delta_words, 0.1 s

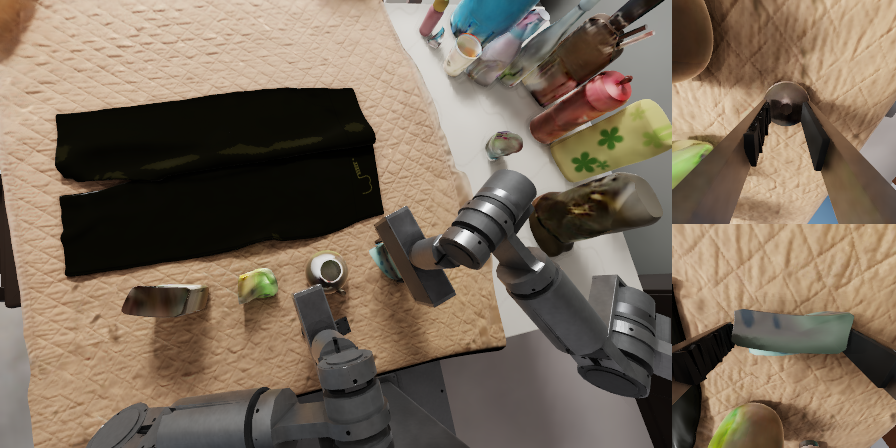R 241 622 61, 8 100 4, 47 0 -88, 90. L 74 615 -78, 0 100 0, 34 -1 -94, 27. Camera 646, 19 96 21, 98 -19 0

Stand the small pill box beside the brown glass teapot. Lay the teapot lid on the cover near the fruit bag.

R up 1 away 1 tipaway 0 open 6 L up 1 open 7
